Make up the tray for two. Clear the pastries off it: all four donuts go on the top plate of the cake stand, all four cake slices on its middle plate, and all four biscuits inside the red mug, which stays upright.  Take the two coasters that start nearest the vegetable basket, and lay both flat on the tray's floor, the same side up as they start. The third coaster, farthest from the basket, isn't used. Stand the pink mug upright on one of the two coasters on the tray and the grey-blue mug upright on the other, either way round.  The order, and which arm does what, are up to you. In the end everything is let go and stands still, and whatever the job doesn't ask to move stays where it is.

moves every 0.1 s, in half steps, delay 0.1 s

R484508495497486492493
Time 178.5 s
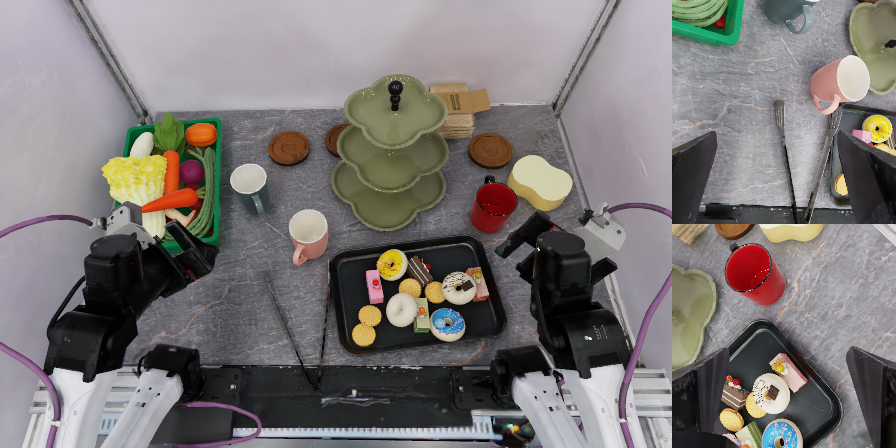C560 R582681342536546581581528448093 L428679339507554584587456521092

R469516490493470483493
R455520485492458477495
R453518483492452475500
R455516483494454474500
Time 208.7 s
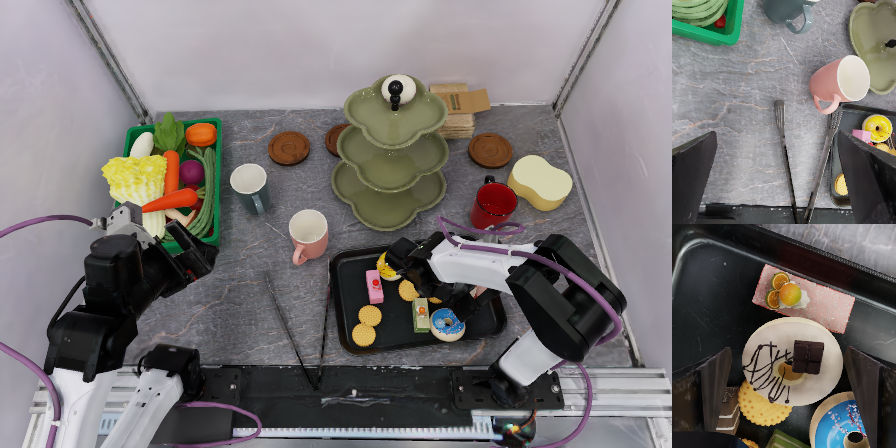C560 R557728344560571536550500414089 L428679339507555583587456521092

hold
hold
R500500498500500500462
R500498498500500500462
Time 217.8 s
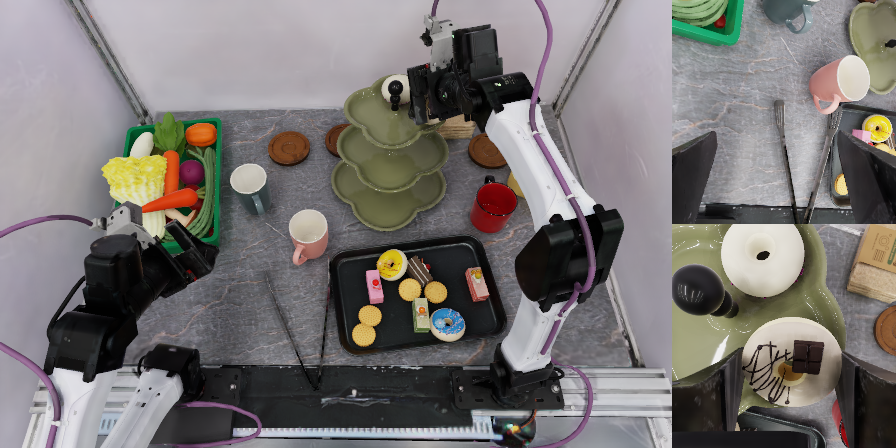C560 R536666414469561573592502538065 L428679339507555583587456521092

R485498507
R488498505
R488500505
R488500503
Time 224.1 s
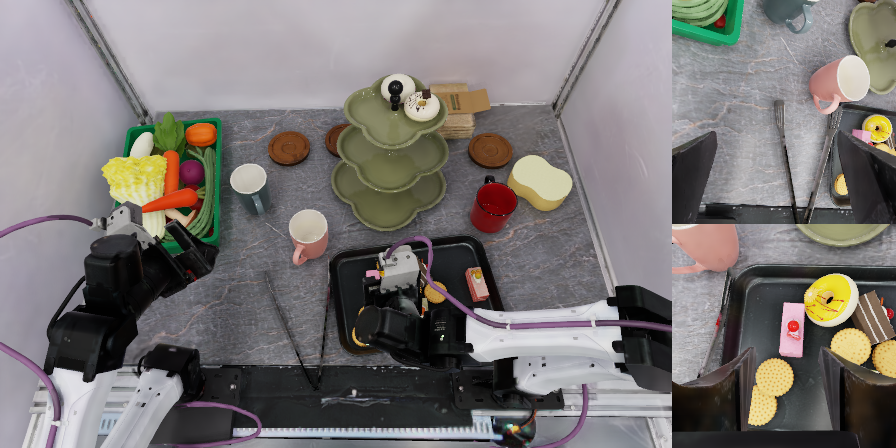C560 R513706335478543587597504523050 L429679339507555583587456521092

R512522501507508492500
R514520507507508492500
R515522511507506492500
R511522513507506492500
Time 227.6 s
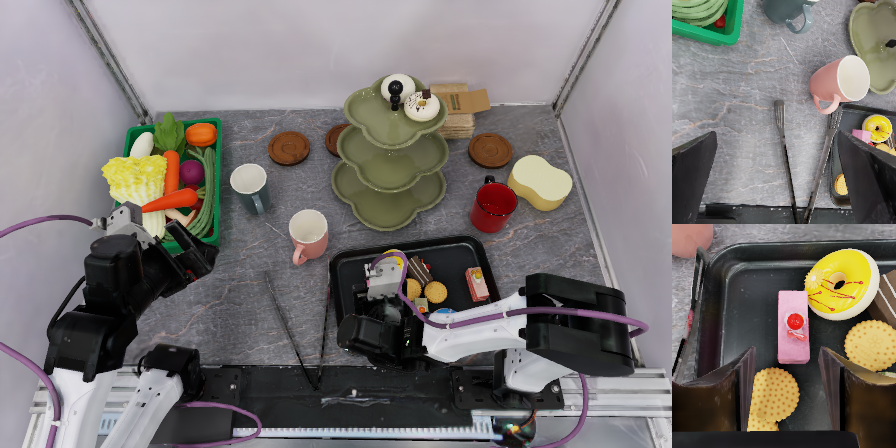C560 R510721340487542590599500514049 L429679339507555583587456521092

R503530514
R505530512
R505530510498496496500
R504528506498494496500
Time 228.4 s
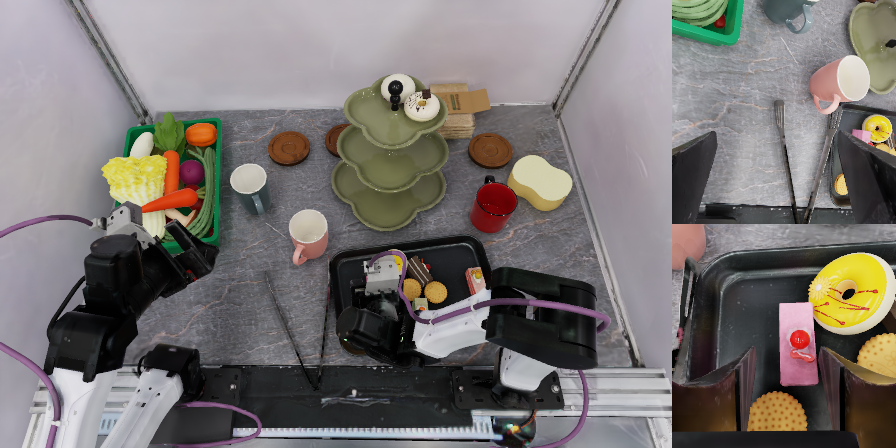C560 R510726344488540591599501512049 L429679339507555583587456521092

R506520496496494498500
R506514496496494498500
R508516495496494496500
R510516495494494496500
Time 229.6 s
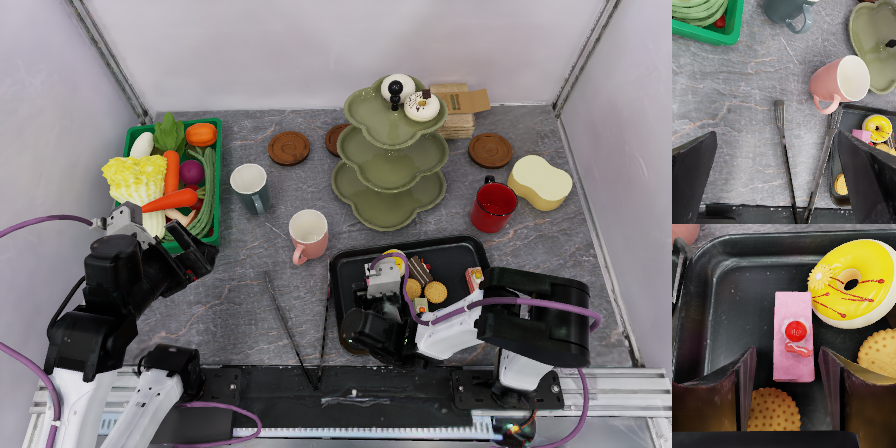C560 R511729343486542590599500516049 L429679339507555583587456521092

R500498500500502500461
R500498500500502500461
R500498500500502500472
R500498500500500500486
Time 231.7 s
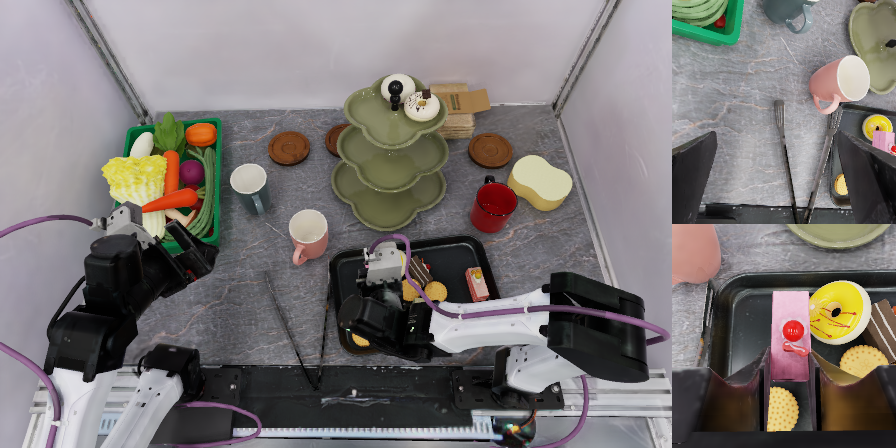C560 R511713344486542590599499515024 L429679339507555583587456521092

R498496502
R498496502
hold
R498496502
hold
R507474518498484496490
R518452537499468490490
R534430554499462490490
R544430557499460490490
R545440553499460490490
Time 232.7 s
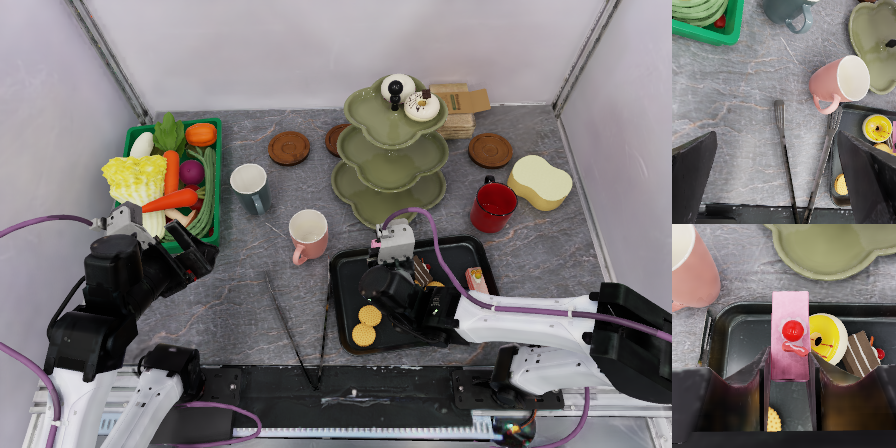C560 R516703351481541589598502520024 L429679339507555583587456521092

R541450551497460490490
R542442557499466492490
R542424565502472498490
R520432561504476500490
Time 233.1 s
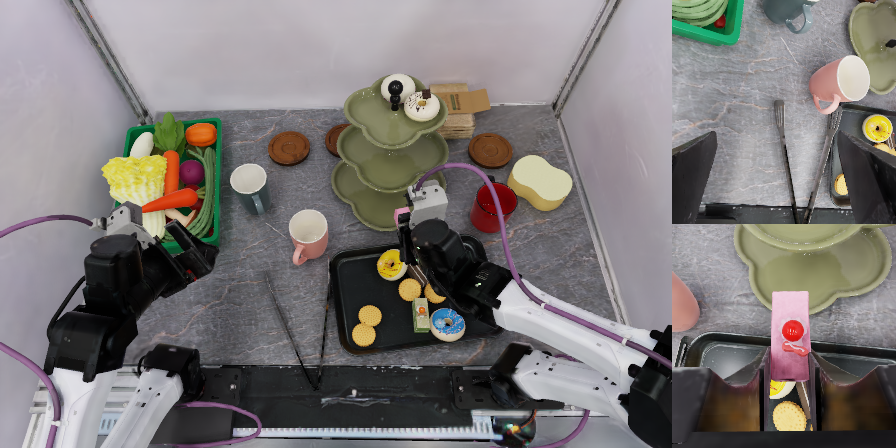C560 R529691365475540588596501527024 L429679339507555583587456521092

R499454550502478500490
R479482537500478498490
R472498526498480498490
R474500524500484500490
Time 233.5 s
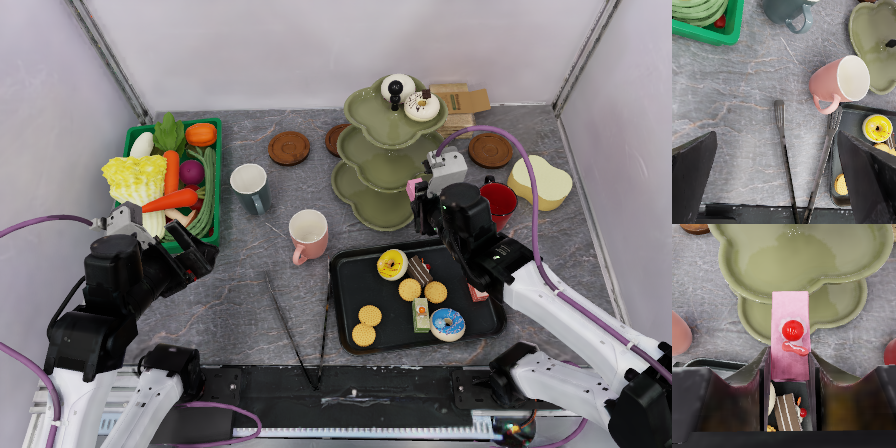C560 R532686372472540587595501531024 L429679339507555583587456521092

R478492525502490502490
R474486526506490502490
R472486528506492502490
R474486528508492505490
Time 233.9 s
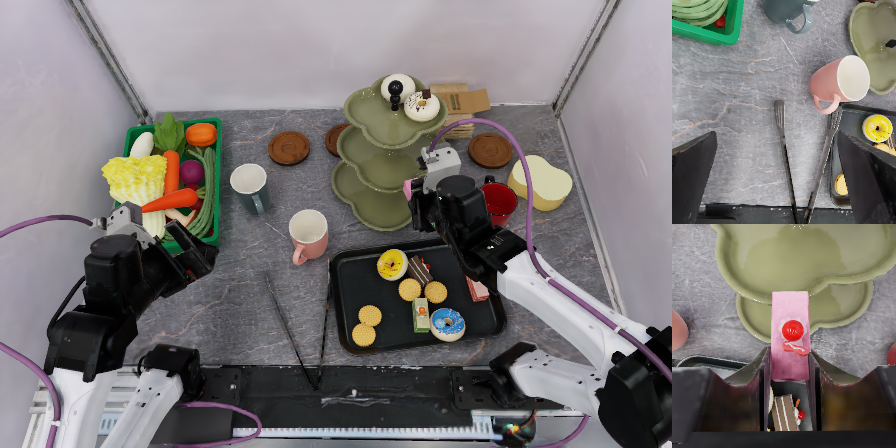C560 R531687374471543585595500532025 L429679339507555583587456521092

R476484530508492505490
R476480530510494507490
R476478524510494507490
R477476518510494507490
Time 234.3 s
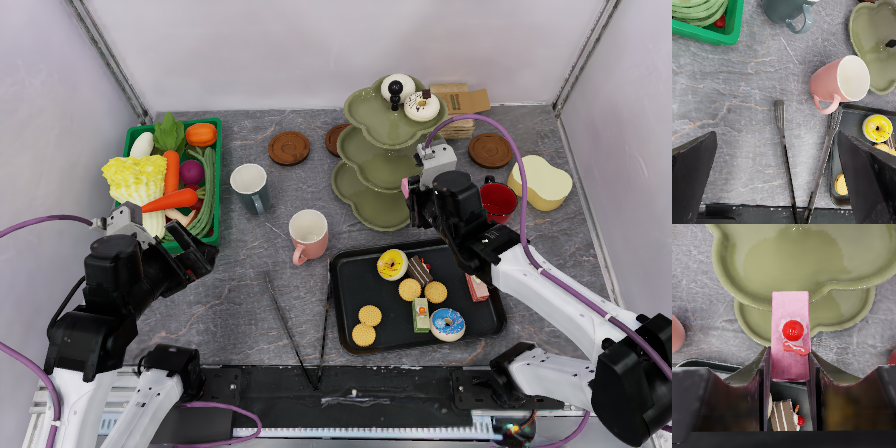C560 R530688377471544585595500532025 L429679339507555583587456521092

R479476515510492507490
R481476515510494505490
R481478513510494505490
R481478513510494505490
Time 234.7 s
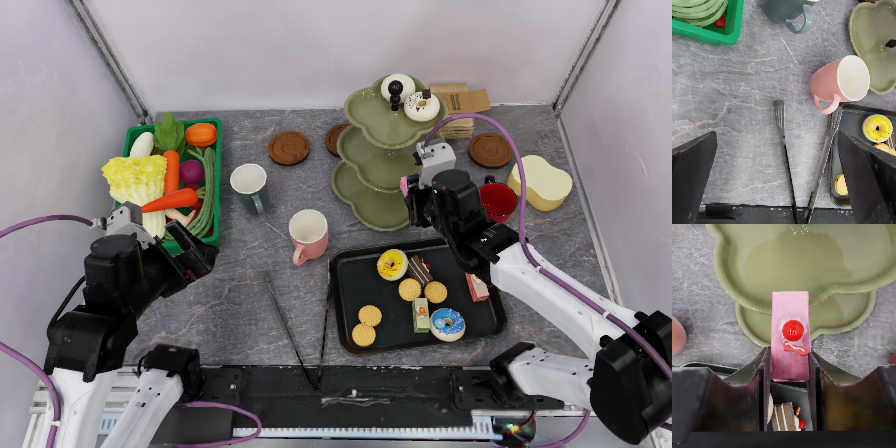C560 R530688377471543585595500533025 L429679339507555583587456521092

R483482511508494505490
R487488507506494504490
R492494503
R496498500
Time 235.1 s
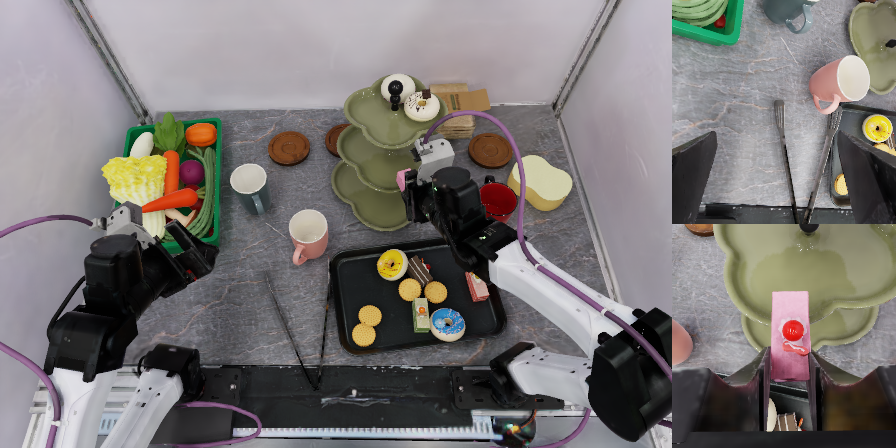C560 R528685379467539586594501535025 L429679339507555583587456521092

hold
R502504498
R502504498
R502504498
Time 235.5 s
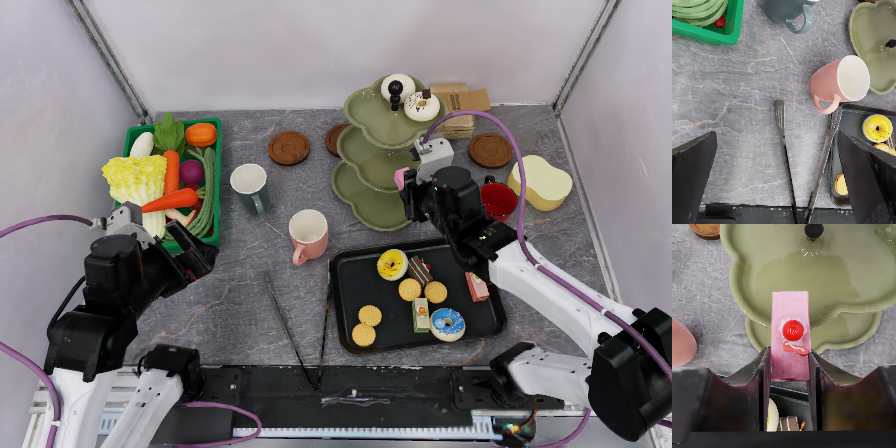C560 R528685379466538586593501536025 L429679339507555583587456521092

R502504498
R502504498
R502504498
R502504498
R502504498
R492506524
R481508549
R473512568
R471506572
R479494551506500502490
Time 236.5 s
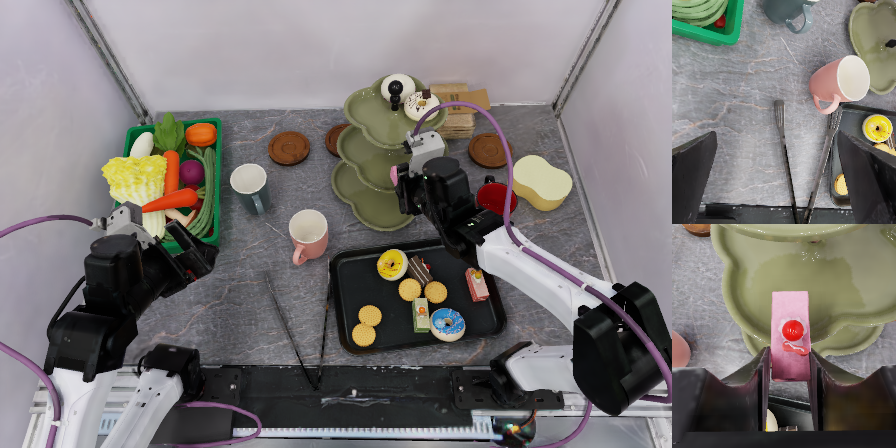C560 R525690386468543585594501535026 L429679339507555583587456521092

R481490543508500505490
R483490537508500505490
R485498537508500503490
R488502531
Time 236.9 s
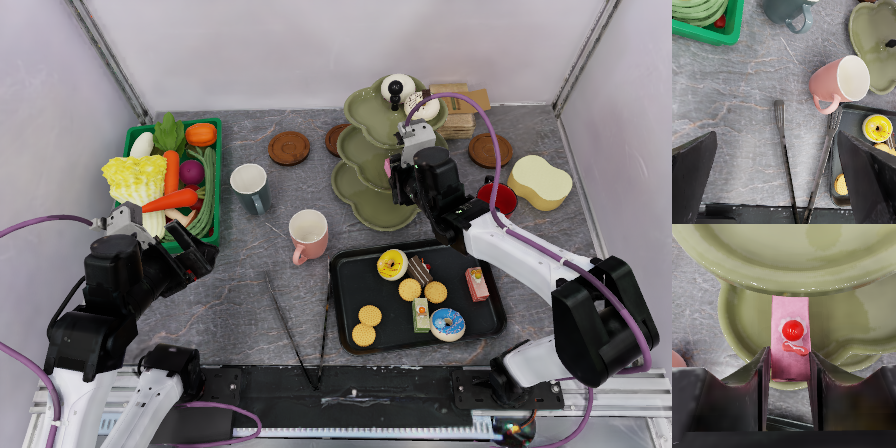C560 R523691391469542585594501534026 L429679339507555583587456521092

R490498523506498502490
R495502518
R495504516
R495506516
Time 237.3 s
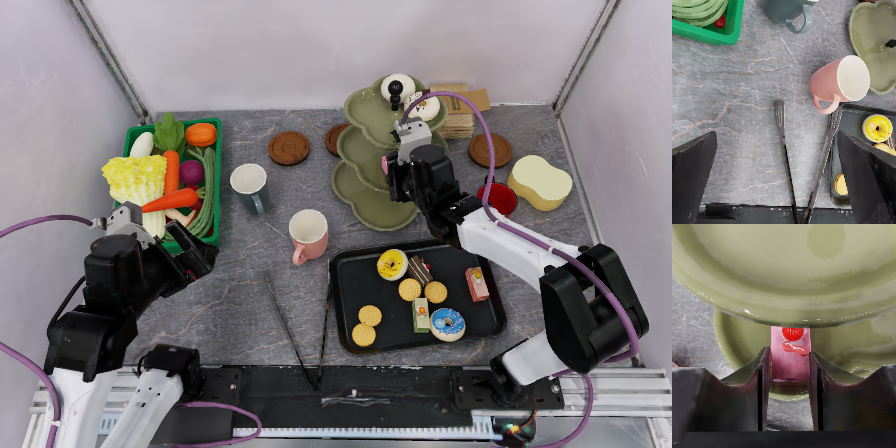C560 R522693394468542585594501534026 L429679339507555583587456521092

R493508514
R495506510
R498504506
R498502504
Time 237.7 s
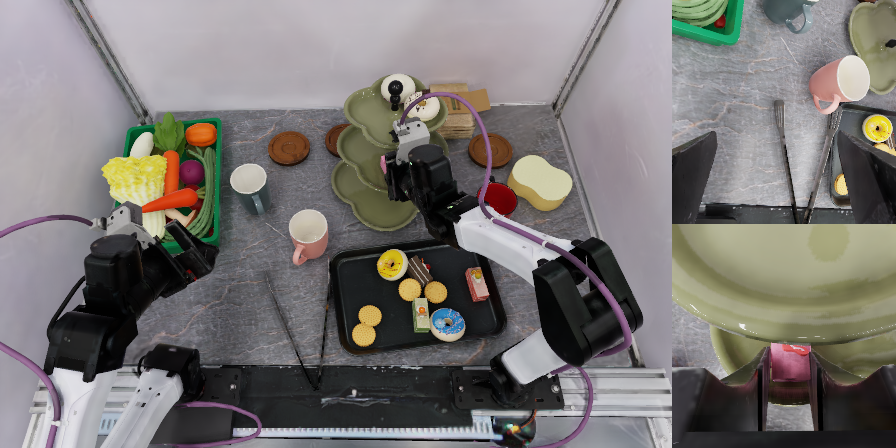C560 R521694395468541586594501535026 L429679339507555583587456521092

R500504502
R500506502
R500508500
R500508500
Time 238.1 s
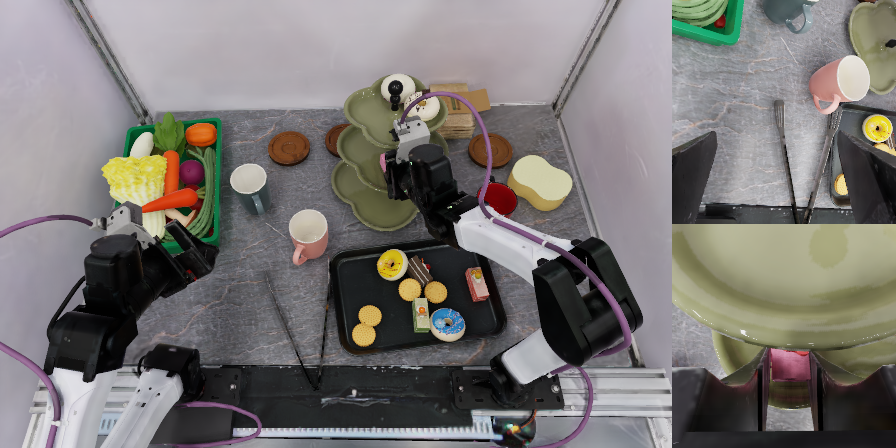C560 R521693396468540586594501535026 L429679339507555583587456521092

R500508500
R502508498498500500521
R502510496498500500521
R502510496498500500519
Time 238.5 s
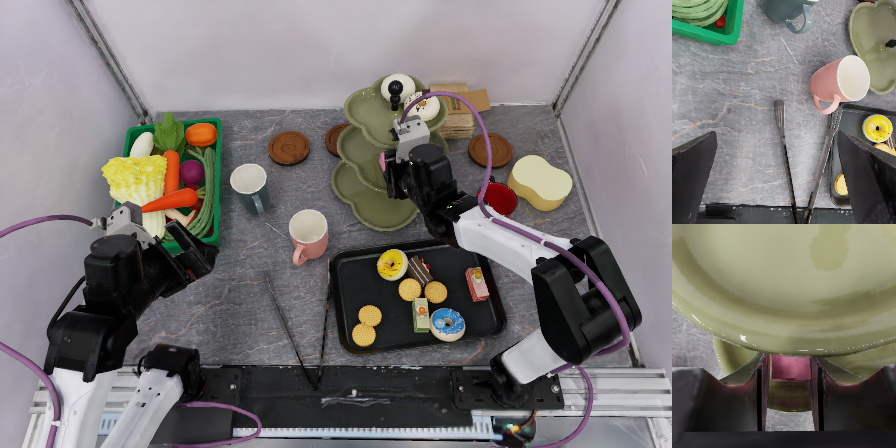C560 R521693396467539586594501535044 L429679339507555583587456521092

R502508496
R502506496
hold
hold
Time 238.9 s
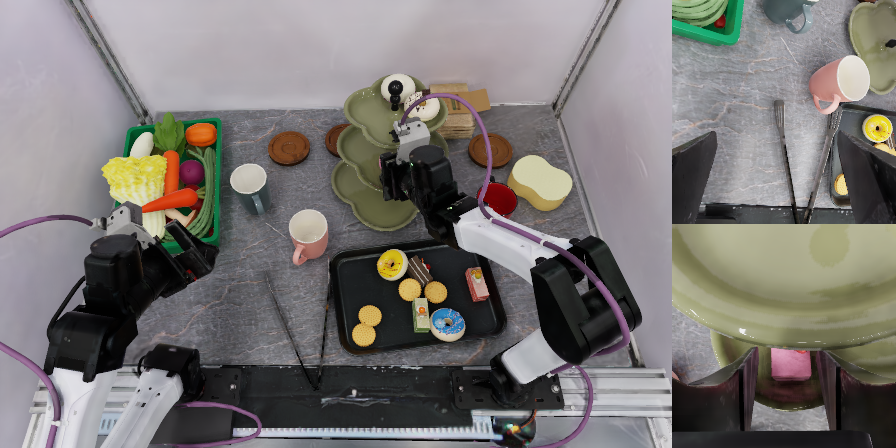C560 R521694396467539586594501535046 L429679339507555583587456521092

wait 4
R509486481496502498500
R519470461492502495500
R527464434492502495500
R532460416
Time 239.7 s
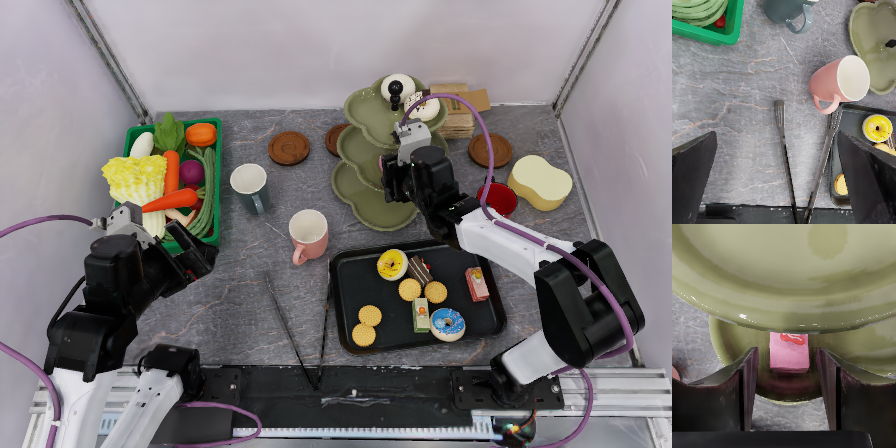C560 R523692393468541585594501535046 L429679339507555583587456521092

R529476422498500498500
R520506415493494491500
R512526411489486487500
R505530428489486487500
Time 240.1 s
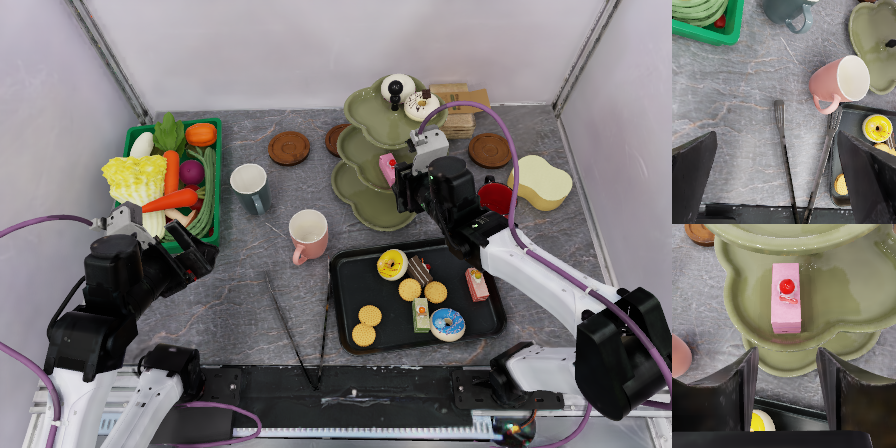C560 R527687381466540585593501537046 L429679339507555583587456521092

R497534432487476481500
R486540435488466477500
R481556427484458473500
R479564418482456471500
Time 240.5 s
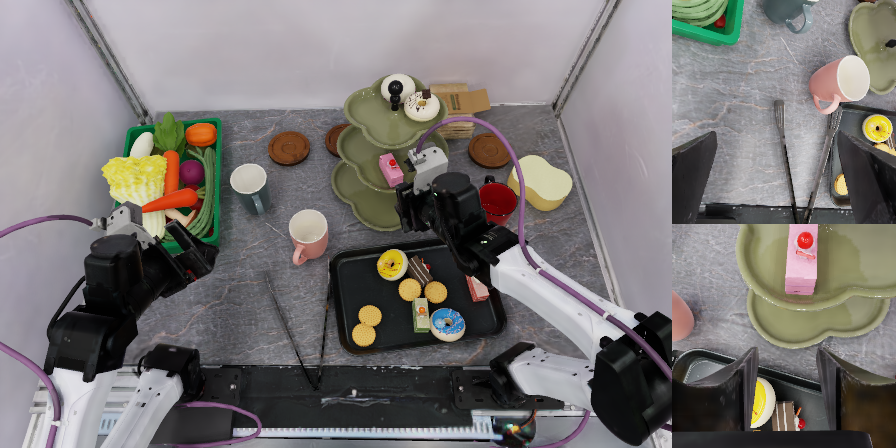C560 R526692373460546579588496547046 L429679339507555583587456521092

R479560422484456473500
R479556426484456473500
R480552435484456473540
R484548441484458473540
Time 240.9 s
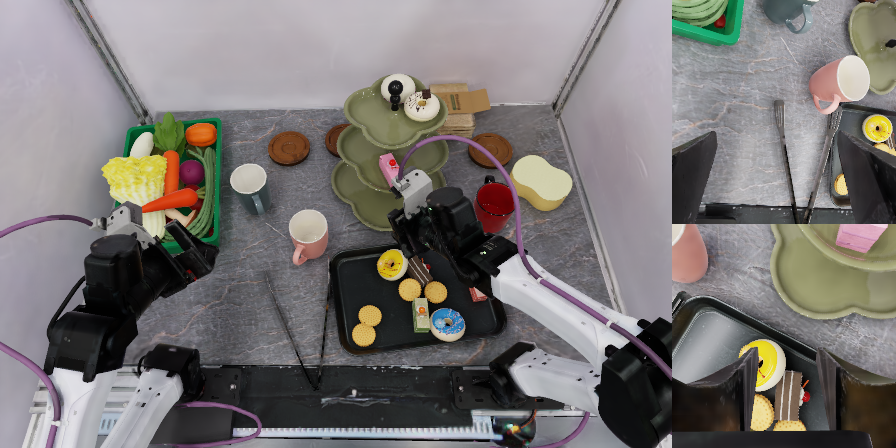C560 R524699364452556567577490563057 L429679339507555583587456521092

R484550447487466479529
R485552451489474483500
R487548459491482487500
R492542471493488491500
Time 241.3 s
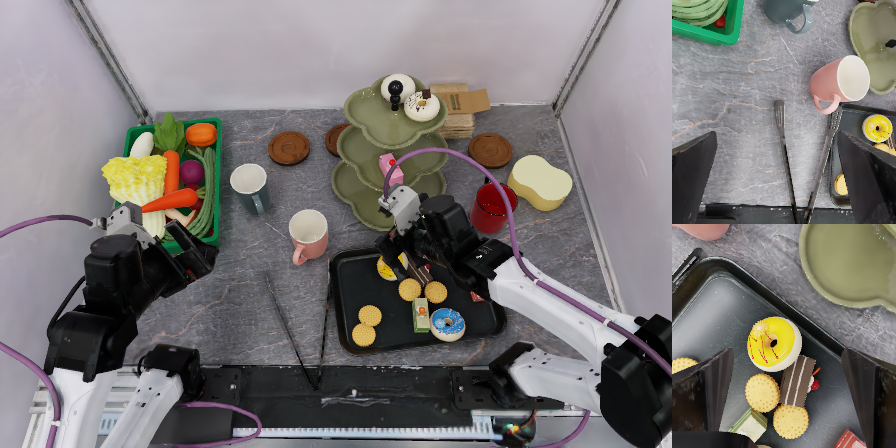C560 R522704358448562559568488573085 L429679339507555583587456521092

R493532485496492496500
R492528493498494498500
R490522497
R488516499
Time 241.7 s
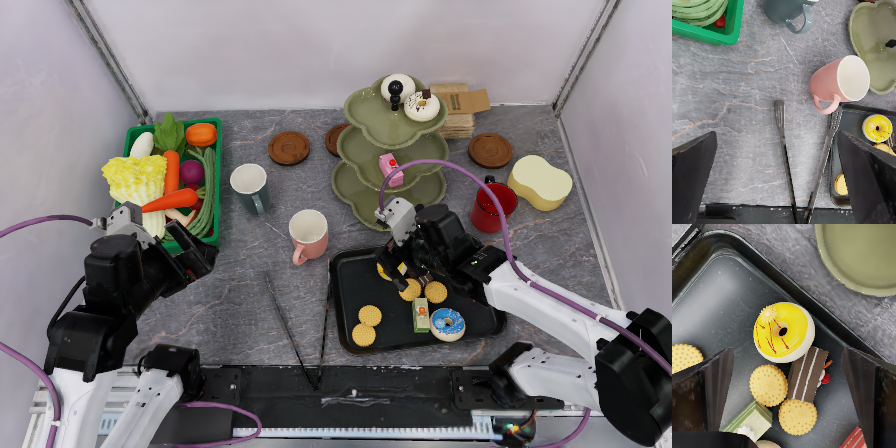C560 R522710356449566555566488575085 L429679339507555583587456521092

R488514501
R490514501
R490510499
R490506497
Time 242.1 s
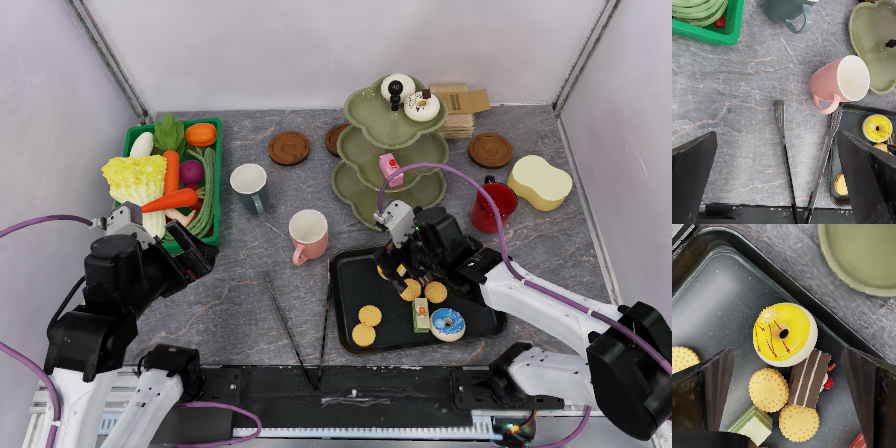C560 R522713356449566555565488575085 L429679339507555583587456521092

R490500497
R492500497
R492500497
R492502495
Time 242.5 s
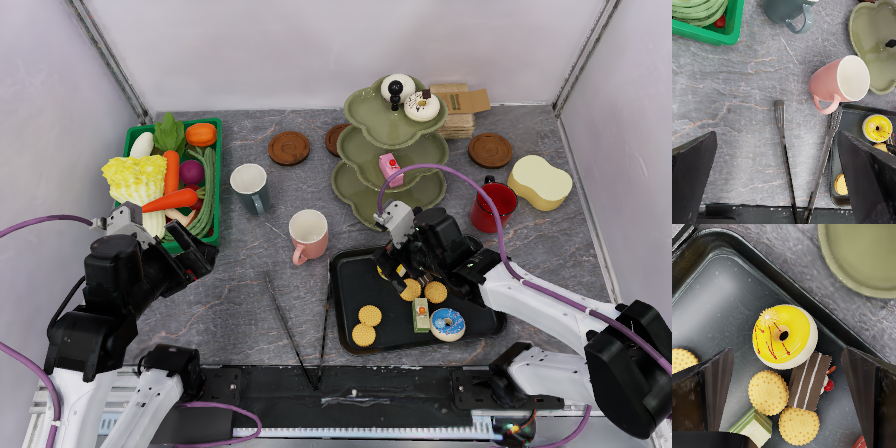C560 R522713357448565556565488575085 L429679339507555583587456521092

R494502496
R494500496
hold
hold
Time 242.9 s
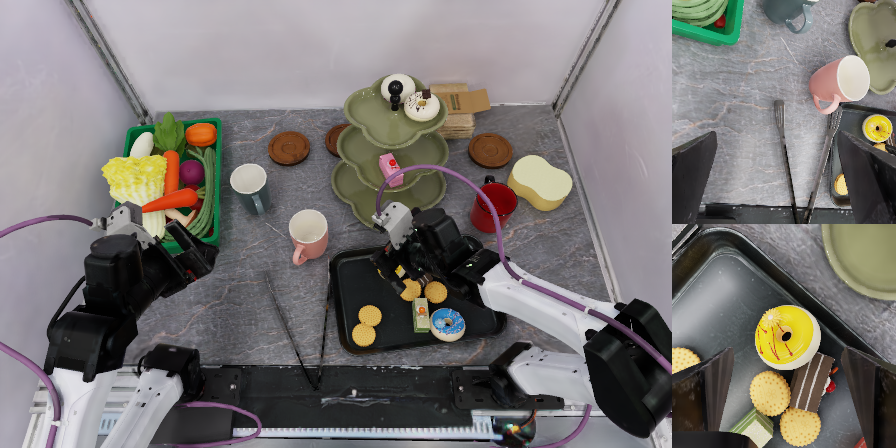C560 R521713356448565555564488576085 L429679339507555583587456521092

hold
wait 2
R493516508502500500500
R487534515504500502500
R487552517
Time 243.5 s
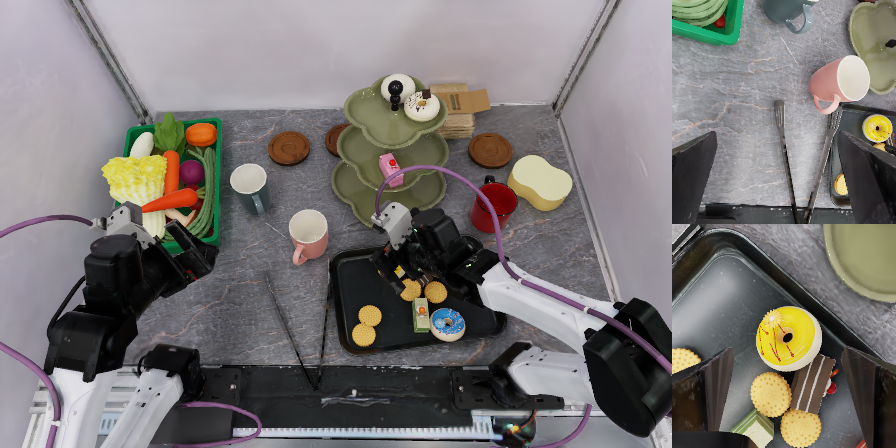C560 R520715356447565555564488576085 L429679339507555583587456521092

R491556515502500500500
R491536515
R489520519506500504500
R491514519506502504500
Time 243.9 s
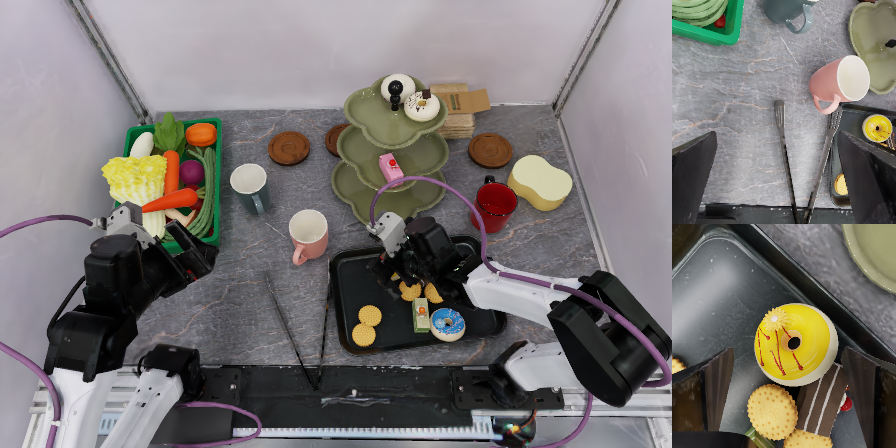C560 R520724357448567553563488577085 L429679339507555583587456521092

R493514516506502504500
R497516512
R499514510
R499512512
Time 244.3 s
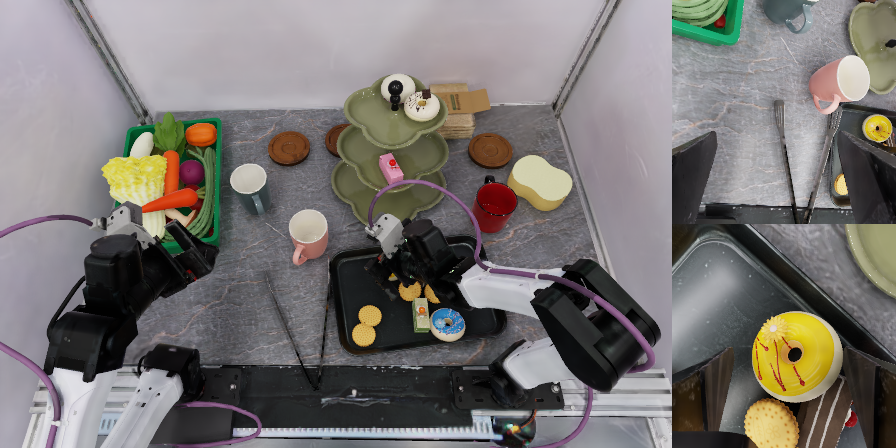C560 R519727358448567553563488577085 L429679339507555583587456521092

R499512512
R501512510
R501508508
R501502508
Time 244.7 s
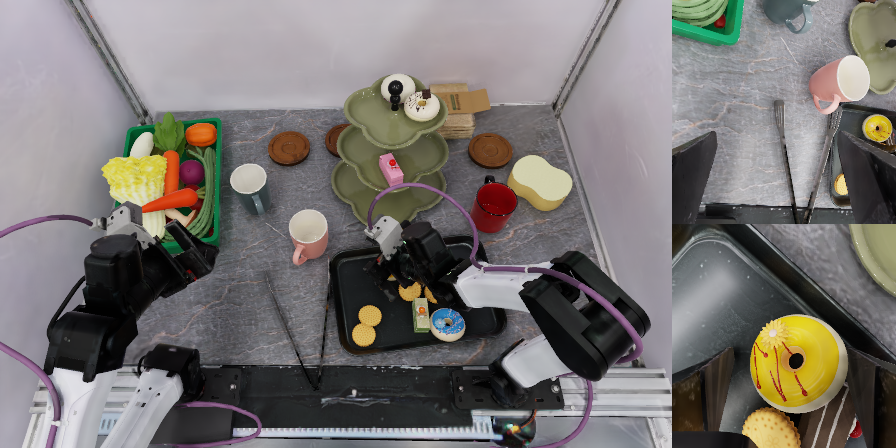C560 R518730359448566554563488577085 L429679339507555583587456521092

R504498506
R504500504
R506500504
R506500504
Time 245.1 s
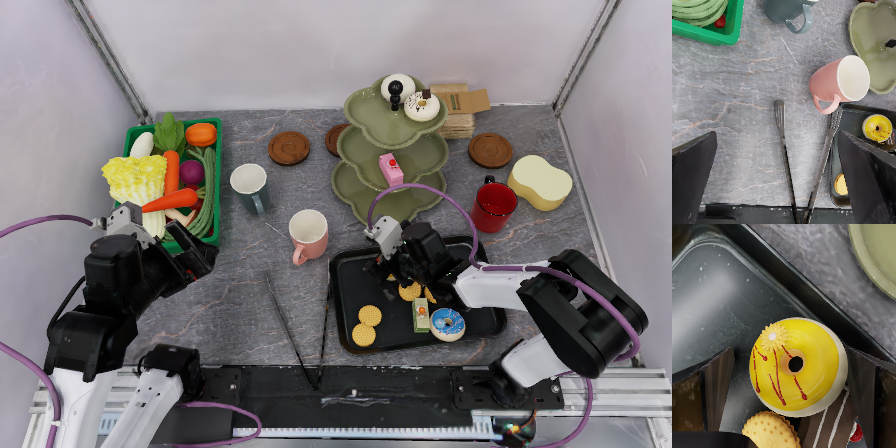C560 R518729359447565554563488576085 L429679339507555583587456521092

R506500502
hold
R502500500498500500465
R502500502500500500465
R500498502500500500475
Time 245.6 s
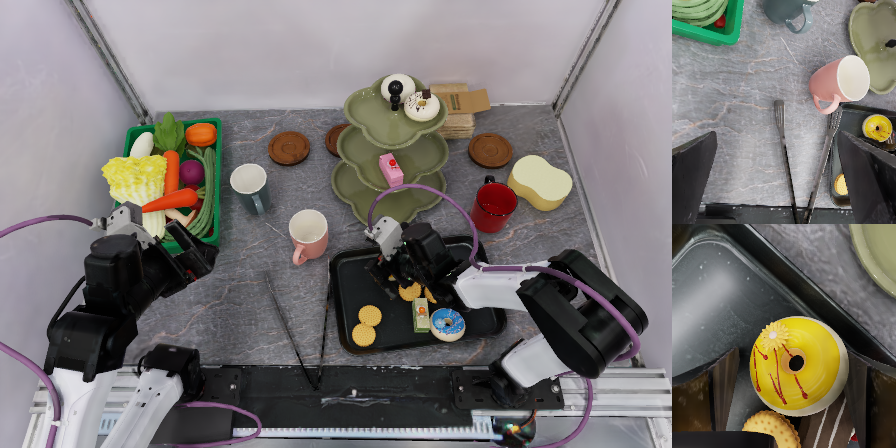C560 R518730359447565554563488576065 L429679339507555583587456521092

R500498502500500500488
R500498502500500500488
R500498502500500500488
R498490500
R498480500502500502490
R503468492498500498490
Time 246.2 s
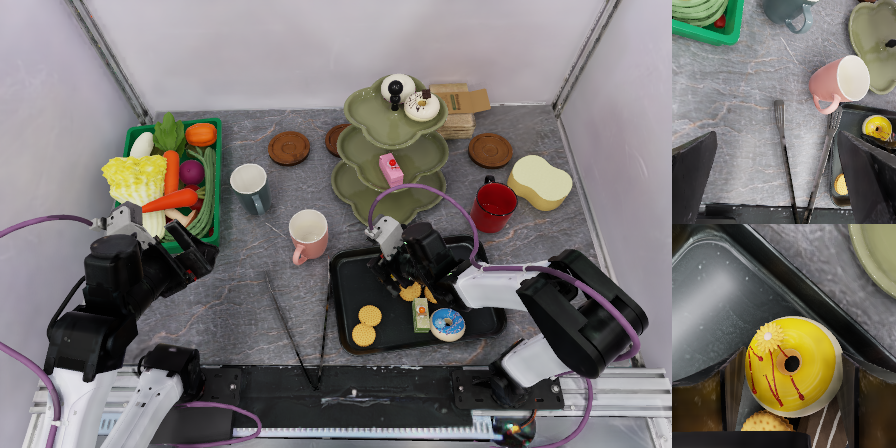C560 R518730359447565554563488576065 L429679339507555583587456521092

R505456486492500493490
R496422498496500498490
R485392515502500500490
R487416513
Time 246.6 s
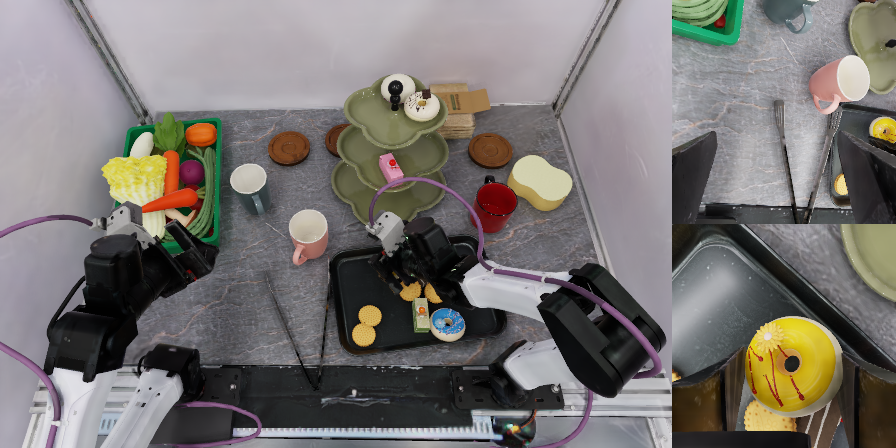C560 R518720359447565554563488576065 L429679339507555583587456521092

R496452504
R505492492494502496490
R509506491492502493490
R502500496
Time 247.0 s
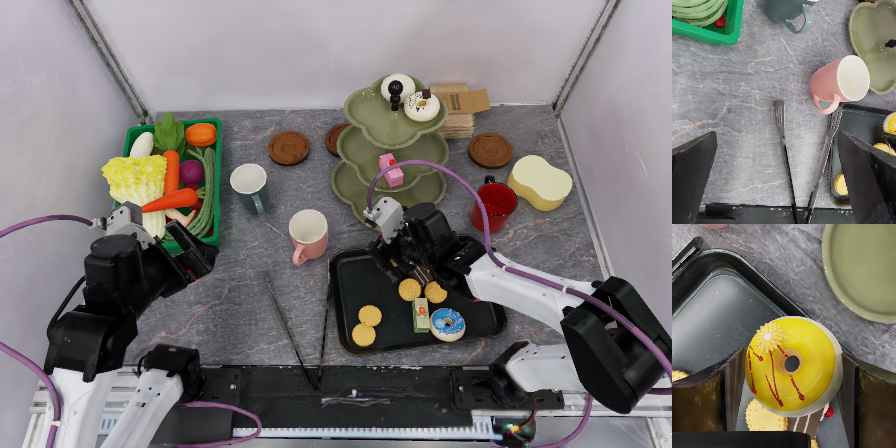C560 R517715360447565555563488576065 L429679339507555583587456521092

R500494500
R498492502
R496490504
R496490506
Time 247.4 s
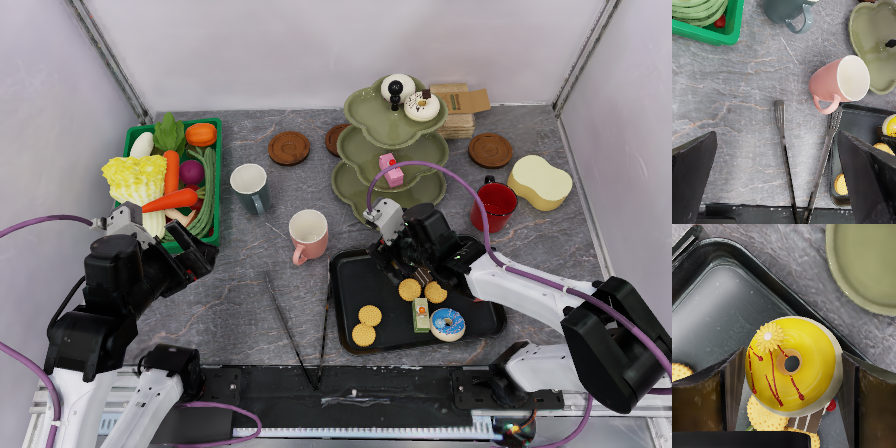C560 R518715360448566553563488577065 L429679339507555583587456521092

R498492504
R498496502
hold
hold
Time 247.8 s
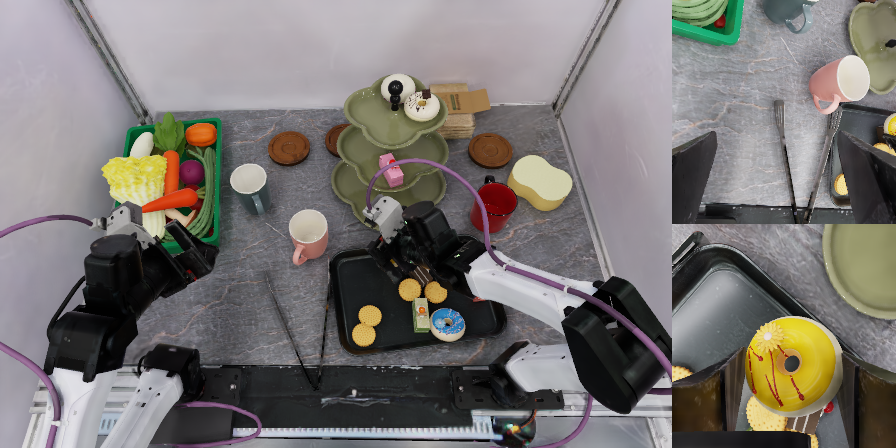C560 R517714360448566554563487576065 L429679339507555583587456521092

hold
R499468520506516502490
R499436542512532505490
R490406555521544509490
R484392559525552512490
R486398553527554512490
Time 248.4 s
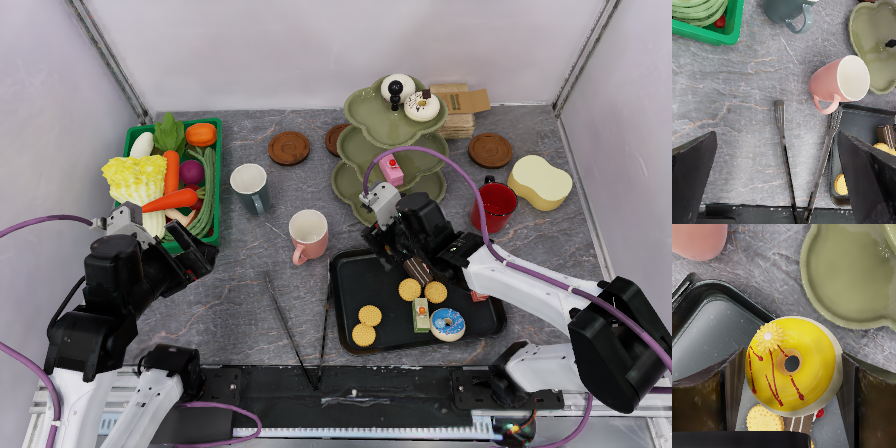C560 R514702366454558567574484566065 L429679339507555583587456521092

R489402551527556512490
R492408554527558512490
R494416556527560510490
R494418556527560510490
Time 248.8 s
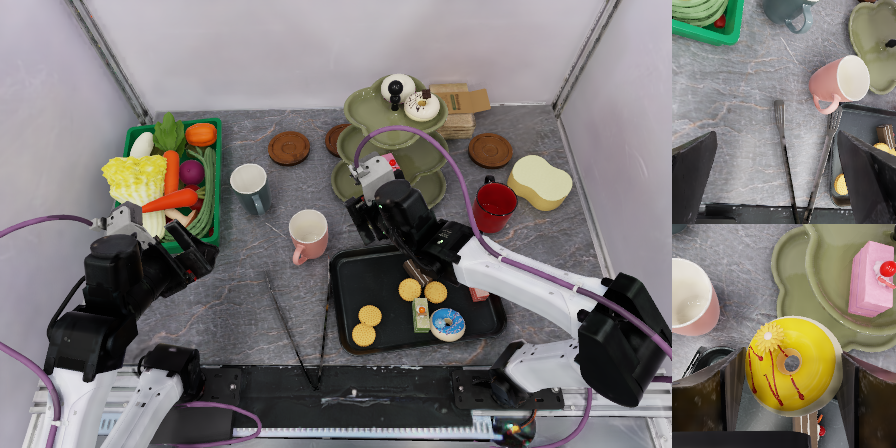C560 R509686373467544583587482545065 L429679339507555583587456521092

R494418556529560512490
R494418556529558512490
R492418554531558514490
R490420553531556514490
